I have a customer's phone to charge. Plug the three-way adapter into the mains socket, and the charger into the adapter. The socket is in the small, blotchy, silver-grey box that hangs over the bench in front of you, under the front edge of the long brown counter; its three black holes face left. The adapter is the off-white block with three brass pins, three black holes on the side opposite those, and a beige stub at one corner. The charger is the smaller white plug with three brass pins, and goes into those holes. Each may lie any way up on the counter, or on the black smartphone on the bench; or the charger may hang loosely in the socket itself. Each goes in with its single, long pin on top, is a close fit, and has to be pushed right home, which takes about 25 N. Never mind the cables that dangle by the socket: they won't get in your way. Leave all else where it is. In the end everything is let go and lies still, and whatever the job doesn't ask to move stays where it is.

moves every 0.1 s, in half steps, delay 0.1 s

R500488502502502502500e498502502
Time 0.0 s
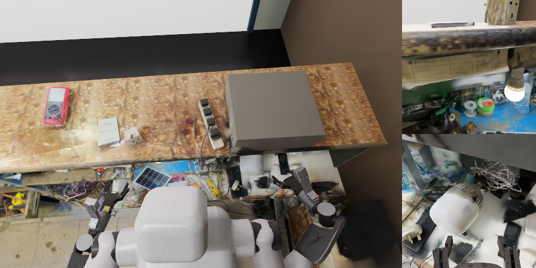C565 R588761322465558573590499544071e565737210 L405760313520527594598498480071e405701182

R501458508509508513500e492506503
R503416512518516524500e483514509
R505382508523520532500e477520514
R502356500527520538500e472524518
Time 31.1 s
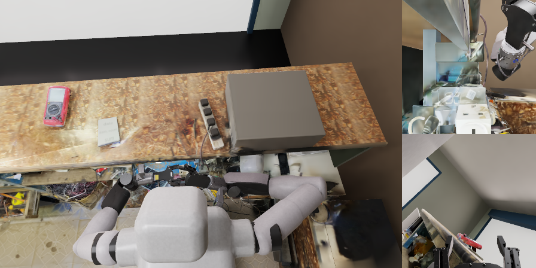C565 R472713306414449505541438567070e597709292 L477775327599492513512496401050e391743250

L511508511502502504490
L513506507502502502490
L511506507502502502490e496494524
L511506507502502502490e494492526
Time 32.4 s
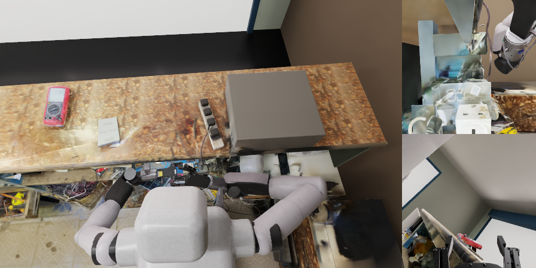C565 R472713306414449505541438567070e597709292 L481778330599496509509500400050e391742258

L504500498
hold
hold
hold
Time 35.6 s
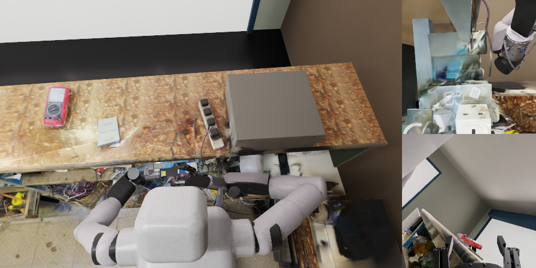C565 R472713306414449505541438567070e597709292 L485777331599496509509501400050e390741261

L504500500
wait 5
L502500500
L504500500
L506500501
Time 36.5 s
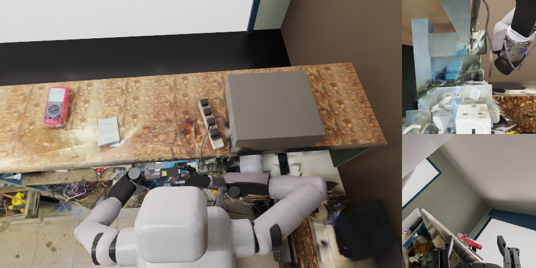C565 R472713306414449505541438567070e597709292 L486777331599495509509501400050e390741261

L506500501
L508500501
L510500501
L510500501
L512500501
L514500501e501496512
L516498501e501496512
L512498499
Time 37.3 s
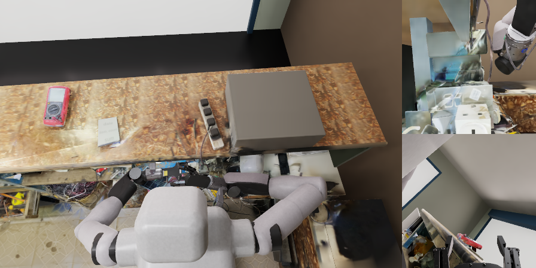C565 R472713306414449505541438567070e597709292 L488777331599496509509502400050e390741262

L504500500
L502500500
L498500498
L500500498
L500500500
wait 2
L500500500498500498514
L500500500498500498513
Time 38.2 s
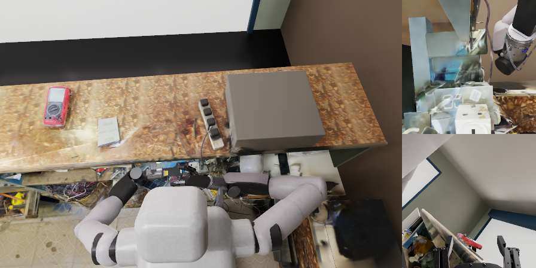C565 R472713306414449505541438567070e597709292 L488777331599495509509501400051e391741263

L500500500500500500511
hold
hold
hold
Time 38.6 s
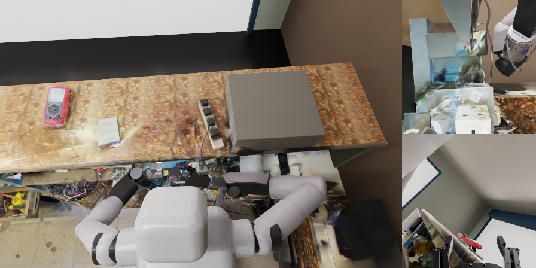C565 R472713306414449505541438567070e597709292 L488777331599495509509501400062e390741263

hold
L484502499
L474502498
L472502500
L476500500
L480500500
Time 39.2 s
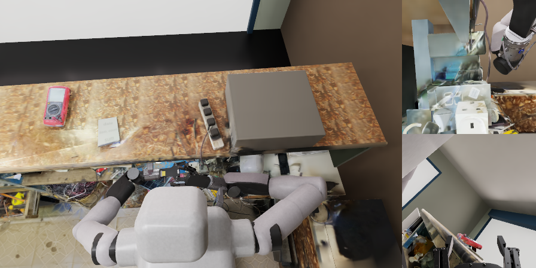C565 R472713306414449505541438567070e597709292 L483777330600495509509501400062e389740262

L484500501
L486500499
L486500501
L486500501e489488509
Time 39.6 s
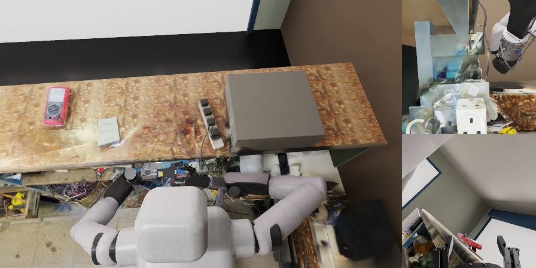C565 R472713306414449505541438567070e597709292 L480777330599495509509501400062e387738262

L490500501e489488511
L494502499
hold
hold
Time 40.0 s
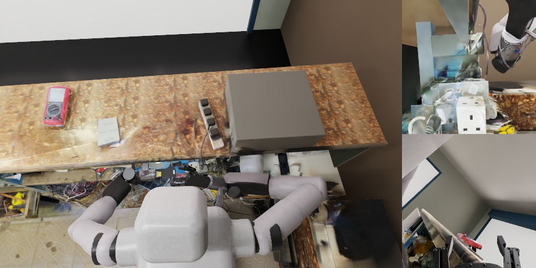C565 R472713306414449505541438567070e598709292 L479778330600495509509501400062e386737263

hold
R506510503494502497500e505500492
R521540510481504490500e518498471
R545582512462506481500e537492445
R572616506446510473500e549480420
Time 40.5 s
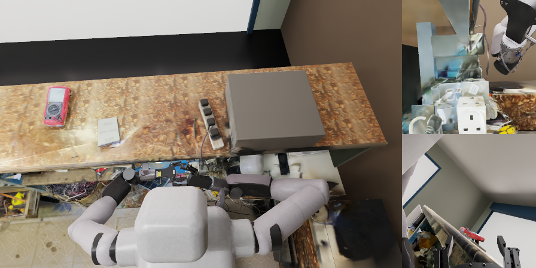C565 R476721308411456514539446575070e601708286 L479778330599495509509501400062e386737263

R595634488434512470500e554464404
R617638466426514472500e553444398
R631628441424514473500e545422401
R639608424426514476500e534404413
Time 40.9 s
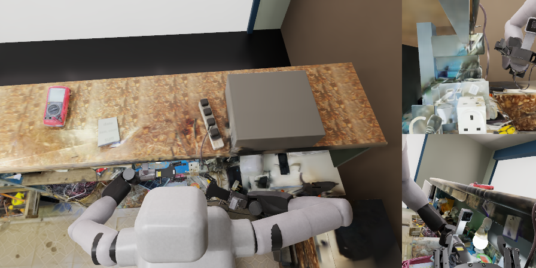C565 R498748303408487536538481590070e610698269 L479778330599495509509501400062e386737263

R638582415434516478500e520394431
R626556414443516481500e508394453
R607532423453512484500e499404470
R581514443467510487500e493424483
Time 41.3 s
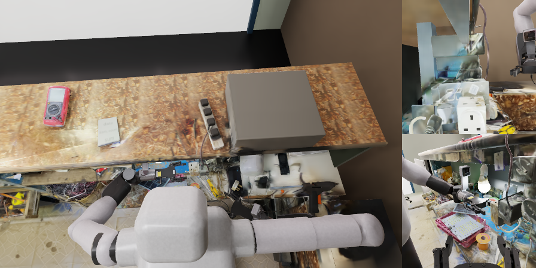C565 R523760287412516545547514587070e613680258 L479778330599495509509501400062e386737263

R549506466481506492500e494452496
R519500486492502497500e498480500
R504498494
hold
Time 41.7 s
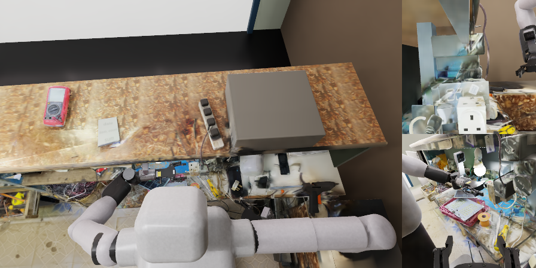C565 R529761283414523546550519584070e613673256 L479778330599495509509501400062e386737263

hold
hold
R507514509500502498500e502510504
R529554537499506494500e505536512
R552598571499512492500e506570519
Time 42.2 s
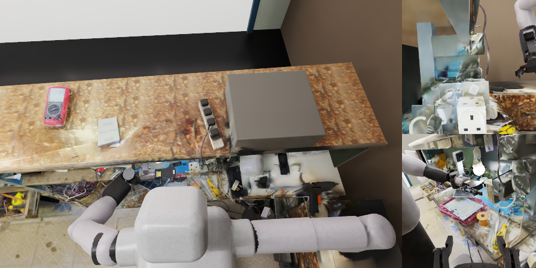C565 R532765286416525548553519583070e613677257 L479778330599495509509501400062e386737263

R566620596501520490500e502592518
R569618608503526492500e497598510
R562598598503526494500e494586501
R541562562502518496500e494558497
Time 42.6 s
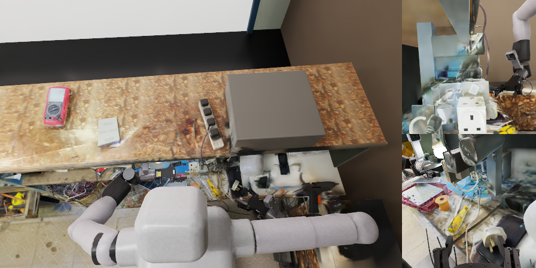C565 R547788308427529562568515572070e613691259 L479778330599495509509501400062e386737263

R516526521500508498500e496524496
R502508502
hold
hold
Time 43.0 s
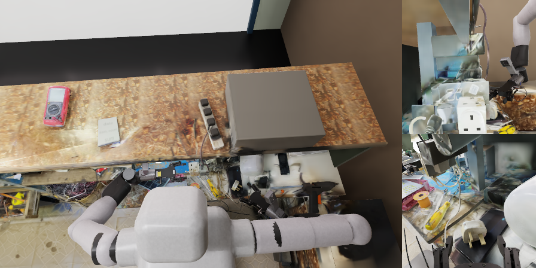C565 R549791310430529565570514570070e613696259 L479778330599495509509501400062e386737263

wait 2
R493508507
R487514513500498502500
R483514517
R487514517
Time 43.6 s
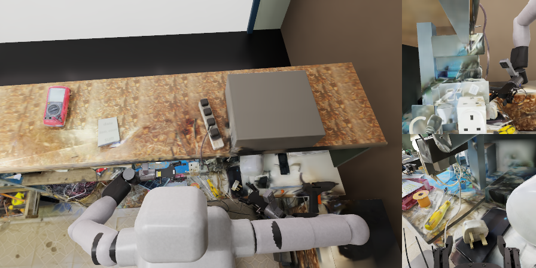C565 R547793311429529564570515570070e612699259 L479778330599495509509501400062e386737263

R487512515
R489510513
R491508511
R491506511
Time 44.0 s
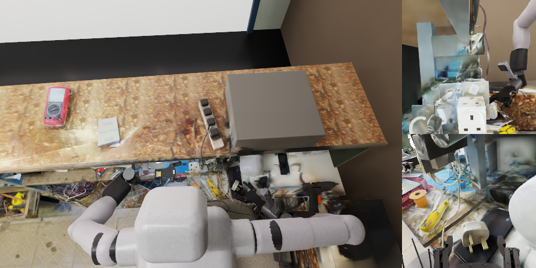C565 R544796313429529564570515570070e611702259 L479778330599495509509501400062e386737263

R489504511
R489502511
R491502511
R493502511
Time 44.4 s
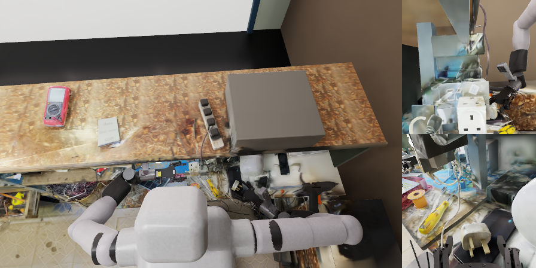C565 R542797315429529564570515570070e611704259 L479778330599495509509501400062e386737263

R493500511502500502500
R493500509e497510490
R493500507e499508490
R496504502
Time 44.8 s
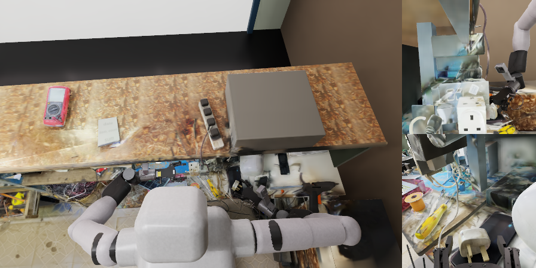C565 R541797317429528565570515570070e610705259 L479778330599495509509501400062e386737263

R494504501
R494502505
R493502507
R495502510
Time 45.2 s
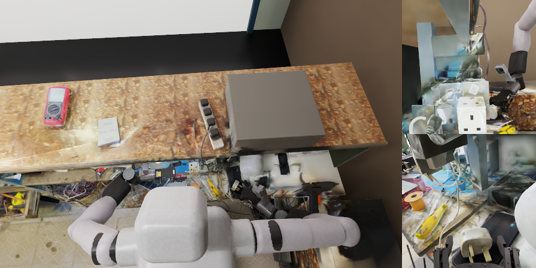C565 R540798317429528564570515570070e610706258 L479778330599495509509501400062e386737263

R495502508
R493500507
R493500507
R495500508
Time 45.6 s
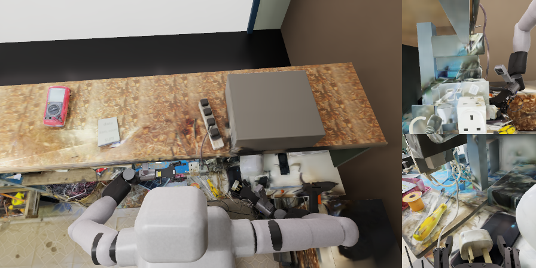C565 R539799318429528564569515570070e610707259 L479778330599495509509501400062e386737263

R497498506
R500498504
hold
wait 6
R500500500500500500460
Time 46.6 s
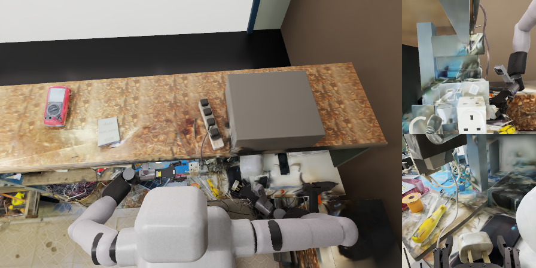C565 R539799319429528564569515570070e610707259 L479778330599495509509501400062e386737263

R500500500500500500460
R500500500500500500460
R500500500500500500460
R500500500500500500460
